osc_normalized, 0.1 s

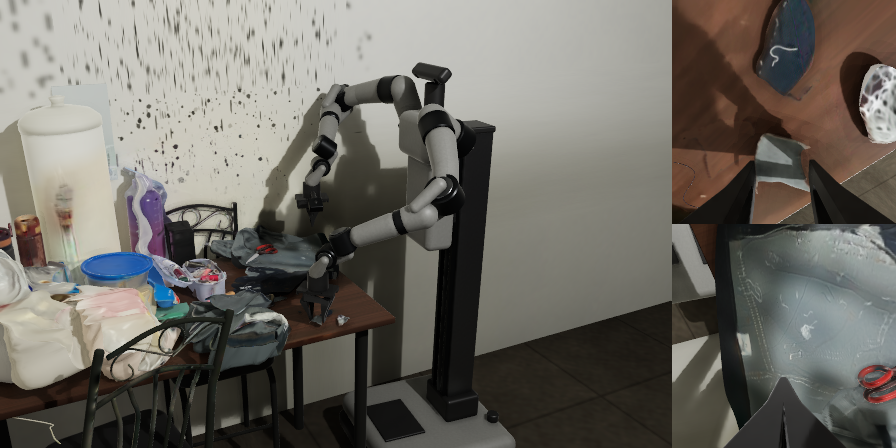R 322 -153 161, 0 0 -100, 98 -17 0, 0. L 428 216 26, 1 -2 -100, -79 61 -2, 33. Camera 911 1702 867, -32 -88 -34, -94 34 0

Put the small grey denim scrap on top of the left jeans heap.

[0.002, 0.001, 0.002, 0.000, 0.000, 0.000, 1.00, 0.029, -0.004, 0.165, -0.008, -0.027, 0.043, 0.32]
